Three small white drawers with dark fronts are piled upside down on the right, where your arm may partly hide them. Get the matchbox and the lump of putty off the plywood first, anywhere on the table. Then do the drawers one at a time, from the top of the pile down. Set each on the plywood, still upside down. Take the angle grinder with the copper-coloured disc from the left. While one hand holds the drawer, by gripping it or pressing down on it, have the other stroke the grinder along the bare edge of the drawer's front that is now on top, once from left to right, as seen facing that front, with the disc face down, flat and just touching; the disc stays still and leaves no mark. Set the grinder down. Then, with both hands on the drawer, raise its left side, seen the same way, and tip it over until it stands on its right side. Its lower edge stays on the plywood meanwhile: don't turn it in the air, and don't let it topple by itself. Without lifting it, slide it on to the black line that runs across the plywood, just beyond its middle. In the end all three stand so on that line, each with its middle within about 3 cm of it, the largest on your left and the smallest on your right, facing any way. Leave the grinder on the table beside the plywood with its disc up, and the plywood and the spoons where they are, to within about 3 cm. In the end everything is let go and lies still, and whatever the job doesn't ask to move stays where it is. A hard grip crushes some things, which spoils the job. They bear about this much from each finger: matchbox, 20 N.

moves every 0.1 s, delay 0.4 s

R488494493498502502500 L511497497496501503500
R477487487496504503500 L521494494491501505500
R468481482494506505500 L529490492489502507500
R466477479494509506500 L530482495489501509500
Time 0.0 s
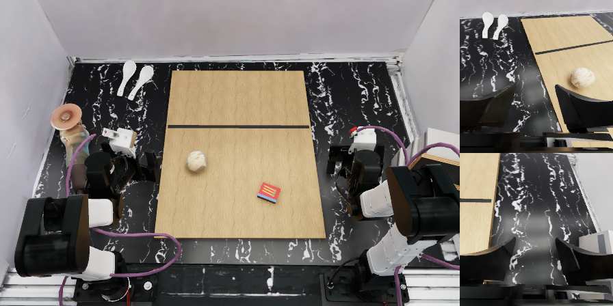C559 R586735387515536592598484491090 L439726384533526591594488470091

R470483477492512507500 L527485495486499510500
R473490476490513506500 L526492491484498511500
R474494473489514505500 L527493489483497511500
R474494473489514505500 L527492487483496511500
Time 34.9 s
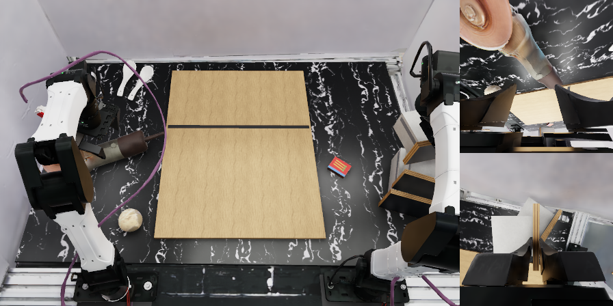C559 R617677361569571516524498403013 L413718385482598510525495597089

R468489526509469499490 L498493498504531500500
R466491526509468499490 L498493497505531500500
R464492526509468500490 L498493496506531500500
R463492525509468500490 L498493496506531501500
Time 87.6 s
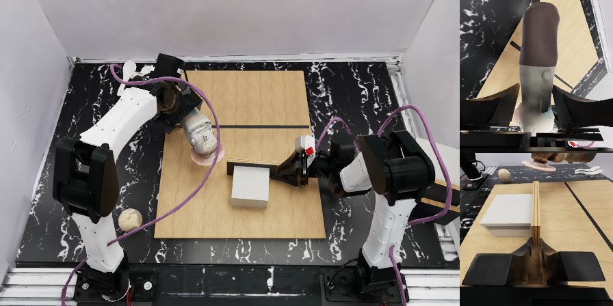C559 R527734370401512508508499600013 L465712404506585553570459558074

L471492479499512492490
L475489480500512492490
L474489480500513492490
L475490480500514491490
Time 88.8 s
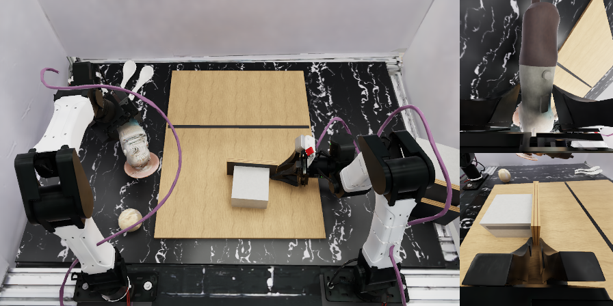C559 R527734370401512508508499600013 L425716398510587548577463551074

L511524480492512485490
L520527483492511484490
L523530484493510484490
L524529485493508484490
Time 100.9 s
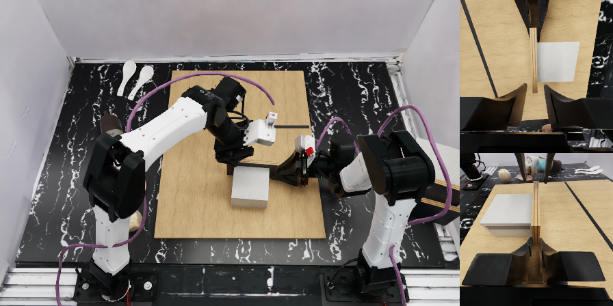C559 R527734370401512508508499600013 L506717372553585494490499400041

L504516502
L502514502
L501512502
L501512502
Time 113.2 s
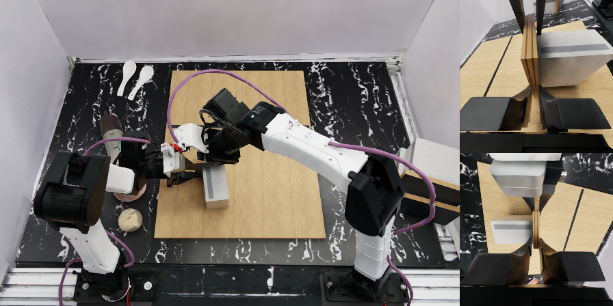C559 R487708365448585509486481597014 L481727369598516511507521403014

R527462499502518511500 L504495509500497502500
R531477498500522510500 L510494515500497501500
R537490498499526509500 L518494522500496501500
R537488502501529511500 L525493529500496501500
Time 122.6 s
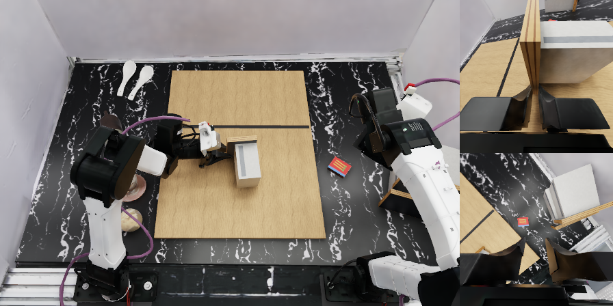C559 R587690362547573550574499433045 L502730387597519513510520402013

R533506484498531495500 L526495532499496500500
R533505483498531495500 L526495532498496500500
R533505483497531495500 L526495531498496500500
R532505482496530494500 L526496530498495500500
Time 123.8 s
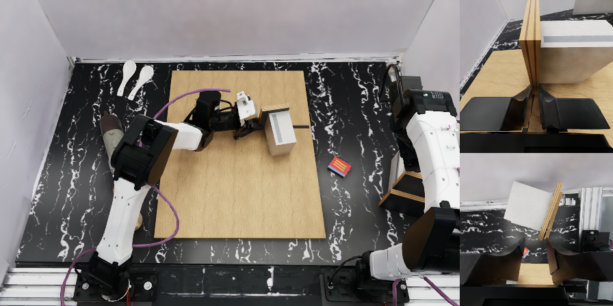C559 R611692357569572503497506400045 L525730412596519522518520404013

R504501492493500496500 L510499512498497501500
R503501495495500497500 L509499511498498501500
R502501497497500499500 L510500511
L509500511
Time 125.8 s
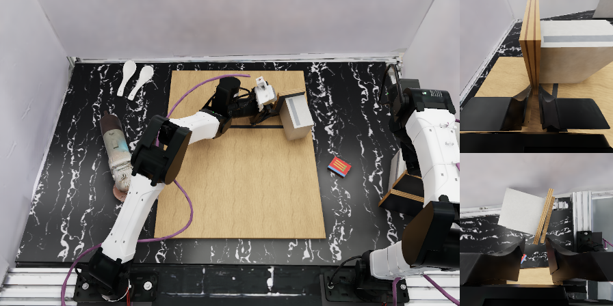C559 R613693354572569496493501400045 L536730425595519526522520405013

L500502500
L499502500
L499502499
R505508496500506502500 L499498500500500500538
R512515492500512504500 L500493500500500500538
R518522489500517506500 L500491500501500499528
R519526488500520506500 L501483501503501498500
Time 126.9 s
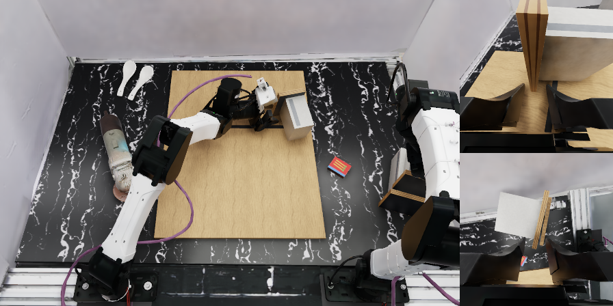C559 R617695352569571489484500401045 L536734425593523527524515404050

R508515495501507502500 L501481501505502497500
R506515496501506502500 L501481501505502497500
R505514496500505501500 L501481501505502497500
R506514495500504501500 L501482501505502497500
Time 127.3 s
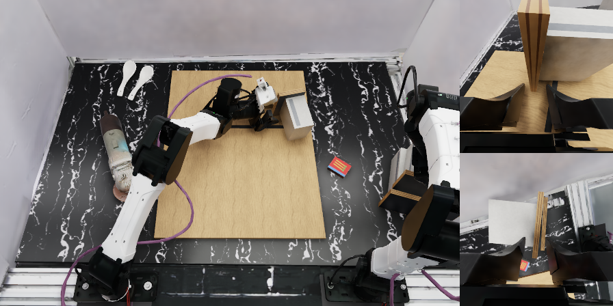C559 R620700350565574482474499404045 L536734425593523527524515404050

R506514495500504501500 L501482501505502497500
R506514495499504501500 L501483502504501498500
R504511496499503501500 L500485502503500498500
R502509497 L500489501
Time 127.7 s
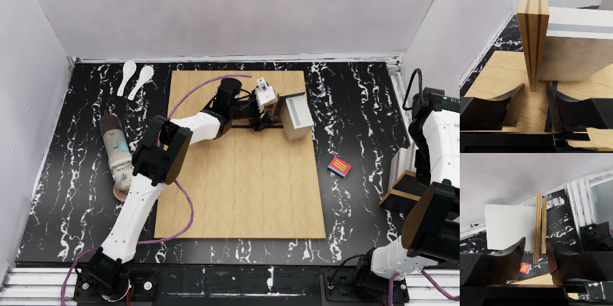C559 R622702349563575480470500405045 L536734424594523527524515404050

R501508496 L499493501
R500508496 L499500500
R500507495 L499506499
R500507495 L499509499
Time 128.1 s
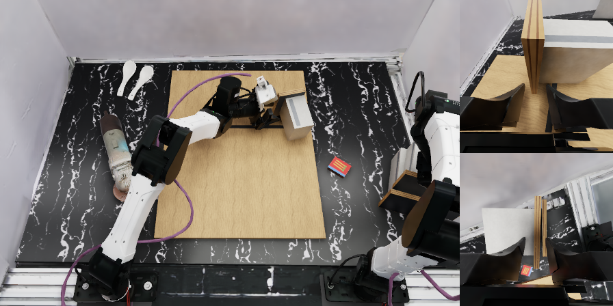C559 R624704349563575479467501405045 L537730424594520526523517404050

R500506496 L499509499
R501504497 L499509499
R500502499 L499508499
L499508499
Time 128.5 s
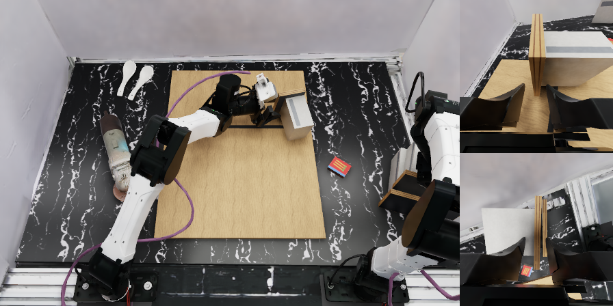C559 R624705349563575479467501406045 L537727425595518527523519405050

L499508499
L499507499
L499507500
L499506500
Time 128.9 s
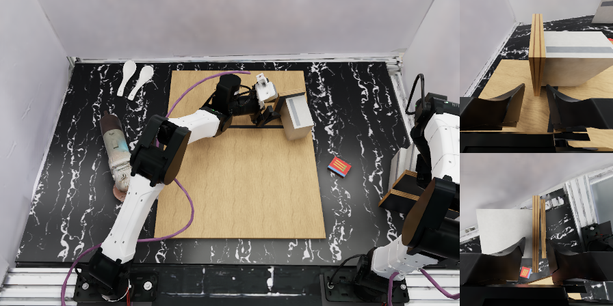C559 R624706348562575477467499406045 L537727425595518527523519405050

L500505500
L500505500
L500505500
L499505500
L499505500
L499504500
L500504500
L500504500
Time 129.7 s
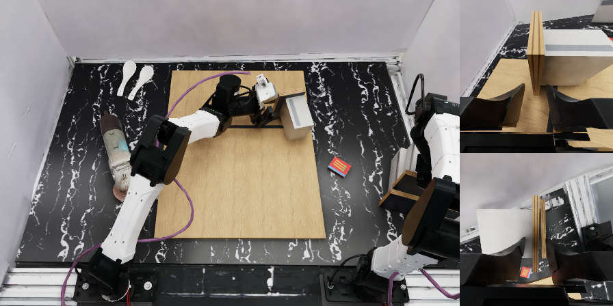C559 R624706348562575477466499406045 L537728425595518527523519405050

L500504500
L499504501
L500503500
L500503500
L500503500
L499503500
L500503500
L500503500
L500502500
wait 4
R500500500500500500460 L500500500500501500536
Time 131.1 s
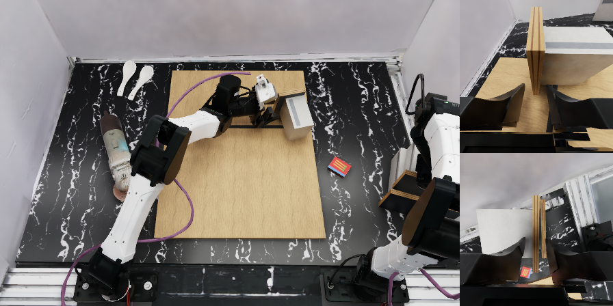C559 R624706348562575477466499406045 L537729425594519527523518405050

R500500500500500500460 L500500500500501500536
R500500500500500500469 L500500500500501500525
R500500499500500500489 L501498499
R500500499500500500488 L502497500
R500500499500500500488 L502496500
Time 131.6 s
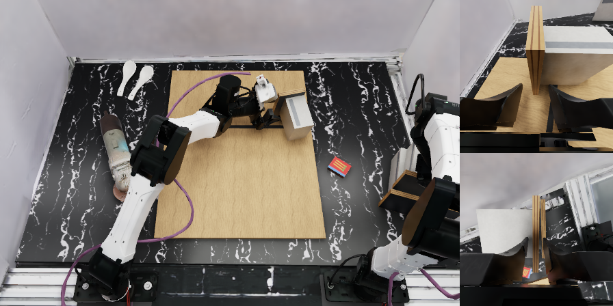C559 R624706348562575477466499406022 L537729425594519527523518404073

L501496500
R503490503502500499490 L488490497499498499500
R505480506504500497490 L474484493497495499500
R507474508505500496490 L468481491496494499500
R506462509505498496490 L458466494495490498500
R507452510504496495490 L454462497493486497500
R506452509503496495490 L457462498493486496500
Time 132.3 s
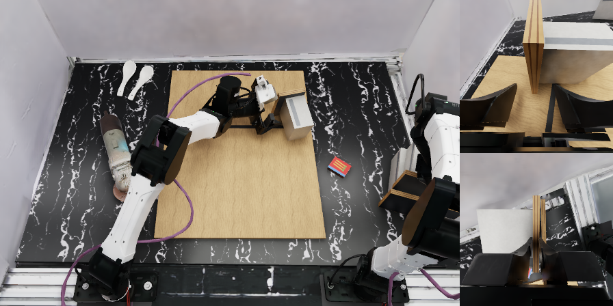C559 R624706348562575477466499406013 L536732423594521526523516404086

R502461508502492495490 L462461500494485496500
R499472507501489495490 L468464502495486496500
R498478509502486494490 L468469500494486496500
R496476512503483494490 L467472499494486496500
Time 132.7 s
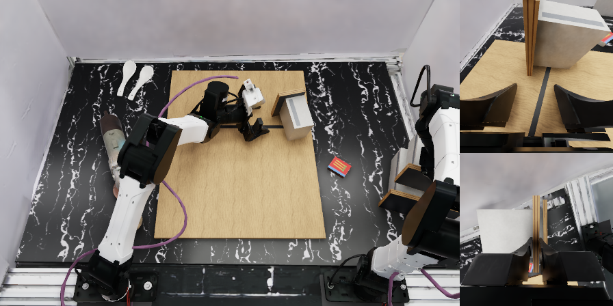C559 R624699350561576480467502406013 L525732419592526530530507405086

R495476514505482493490 L466472499494486497500
R495476515507482493490 L465471500494485497500
R494479515508482493490 L466471500494485497500
R494481515507482494490 L466473498493485497500
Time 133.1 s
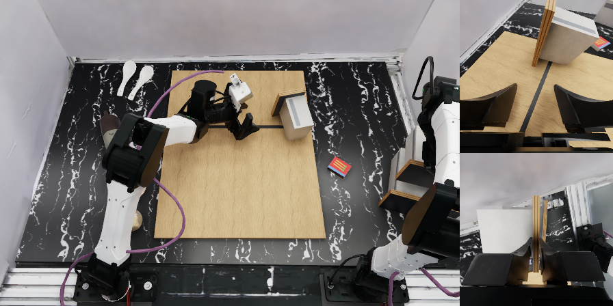C559 R622695351562577483475498403013 L516728417588528537539498408086

R494481516508482494490 L465476497492486497500
R494481518508482494490 L465478496492486498500
R494481519509482494490 L464479495492486498500
R494480520509482495490 L465480495492486498500
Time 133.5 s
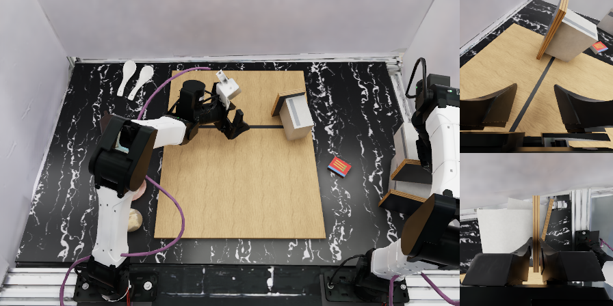C559 R619693353564576493492498400013 L508725416584531545549491413086

R492479522510480495490 L459479493490484498500
R490478523510477495490 L453479491488482498500
R491479522511480495490 L457480491489483498500
R489478523511479495490 L455481491489482498500
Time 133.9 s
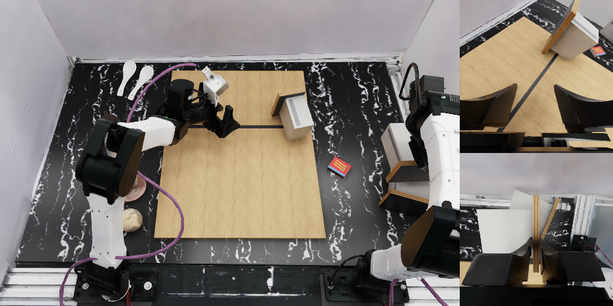C559 R616693355564576503508497400013 L499722414579534550558483420086

R489478524512478495490 L455483489488482498500
R489478524512480495490 L458488488488483499500
R488477524512479496490 L454488487487483499500
R487476524513479496490 L452488486487483499500
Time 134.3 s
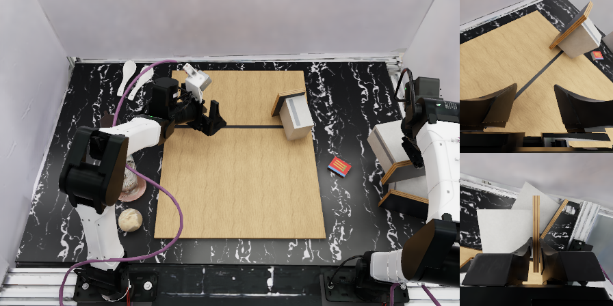C559 R612693357562577515527497404013 L487719412573539557568474431086

R488477524513480496490 L454490485487484499500
R486477524513479496490 L451492484487483499500
R485476525514479496490 L452493483487483499500
R485476525514479497490 L452495481487484499500
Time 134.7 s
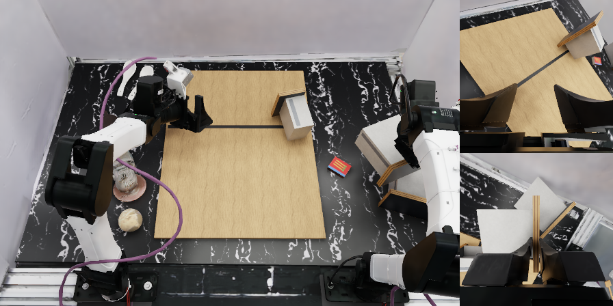C559 R608693359558577526545497411013 L476716410565546561576467444086

R484476525515479497490 L450495480487484499500
R483475524515479497490 L449496480487484500500
R482475525515479497490 L450496479487485500500
R486474524515483498490 L463495483491488500500
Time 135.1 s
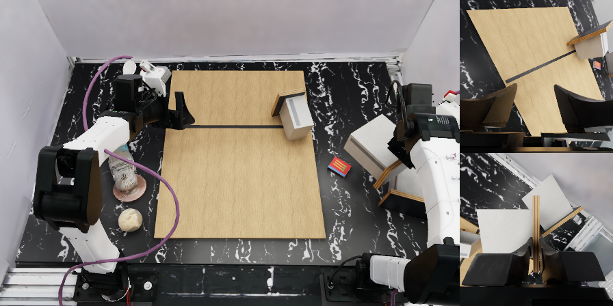C559 R603694360552578536560497420013 L462715407556553564583460460086

R486474524515483498490 L464492485492489500500
R484475523515483498490 L462488486492488500500
R481475523516480498490 L454486486492486500500
R483474522516484499490 L462483490495489500500
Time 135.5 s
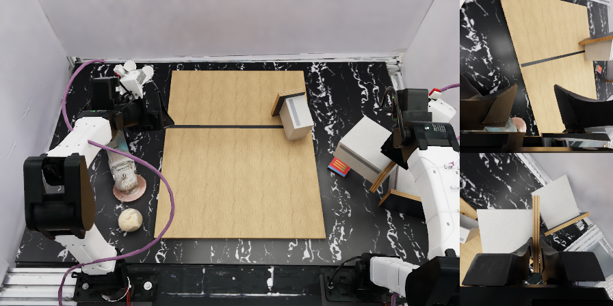C559 R598694361544578544574497433013 L448716403547561563587455478086

R484473523516485499490 L466482491496490500500
R485473523516485499490 L469483490496491501500
R482474523516483499490 L465483489495490501500
R481475522516482500490 L461485489494490501500
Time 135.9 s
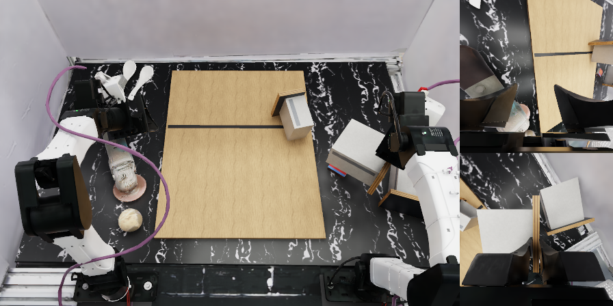C559 R594695362537579550583496444013 L436718398541568561588453494086

R480474522517482500490 L462489488494490502500
R479473523517482500490 L464493488493490502500
R479473523517481500490 L466499488491490502500
R478473524517481501490 L466502488490490501500
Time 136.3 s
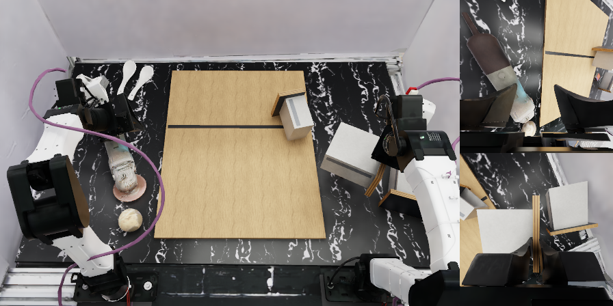C559 R591695362530579554589497455013 L427716396536572559587451505086

R478473523517481501490 L472509491490490501500
R478473523516481501490 L480516492490490501500
R477472523517481501490 L486521494489489501500
R477472523517481501490 L488522496489488501500
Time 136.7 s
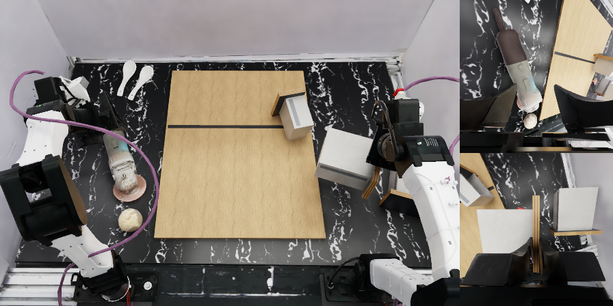C559 R586696362521579557595497468013 L417714393531576558586452517086

R476473522517481501490 L490517496492490501500
R476473522517481502490 L492510497495493501500
R475473522517480502490 L494503497498495501500
R475473522517480502490 L495502497498496501500
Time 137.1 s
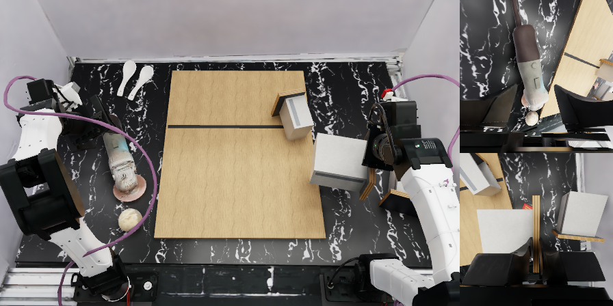C559 R582697362513579560598498483013 L411719392526581553584454528086

R470473522517476502490 L495502497498496501500
R465474521516472503490 L495502497499497501500
R460475521516469504490 L496501498499497501500
R457477521516467504490 L497501498
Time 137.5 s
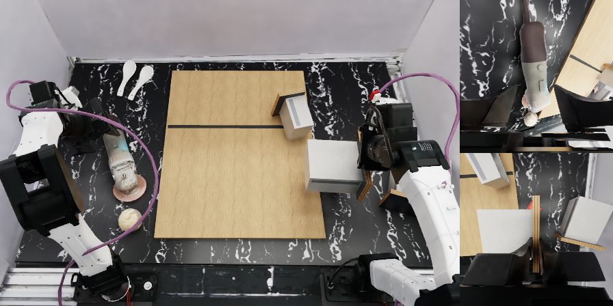C559 R578698362504580560600498497013 L410722391524583550583456534086

R454479521515466504490 L498501498
R452482521514465504490 L499500498
R450484522514465505490
R449484522514465506490
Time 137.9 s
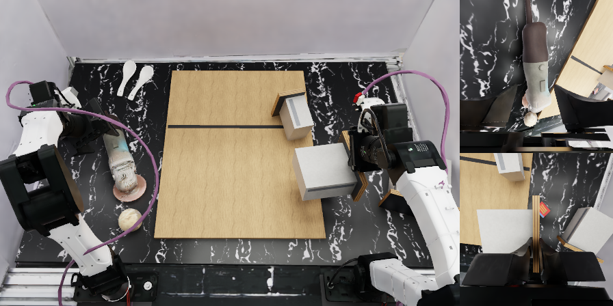C559 R572698362492580560599498515013 L409722391523584550583456536086

R446485523514465507490
R444486522514465507490 L500498500
R440487523513465508490 L500498501
R438486523513465508490 L500498501
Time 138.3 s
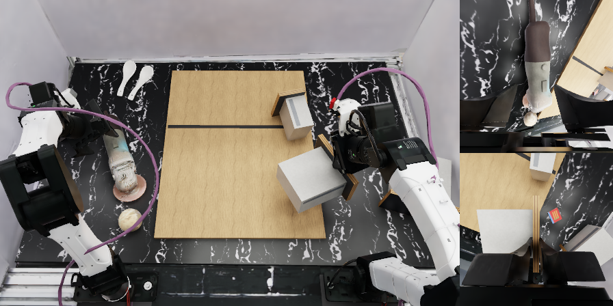C559 R561701362474580554589499545013 L409723391521584549582457538086

R449480522514473509490 L500497501
R453475523515477510490 L500497501
R456470524516480512490 L500497501
R454470525516479512490 L500497501
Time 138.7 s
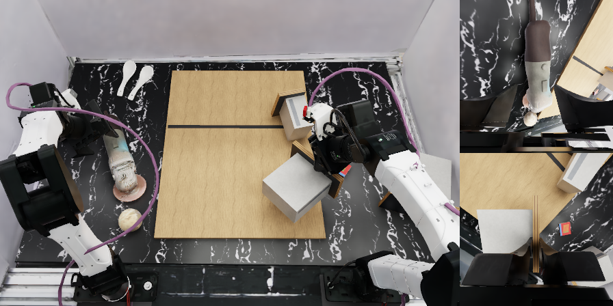C559 R549706362459581542573501569013 L409723390521584549582457538086

R451473524514478512490 L500497501
R450475523513478512490 L500498501
R450475522513479512490 L500498501
R450474521513479512490
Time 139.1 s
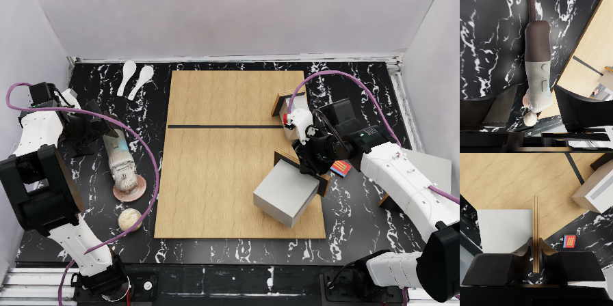C559 R542710363453582533559502581013 L409723390521584549582457538086

R450474520512479513490
R449474520511478513490
R449475519511478513490
R450476518511479513490
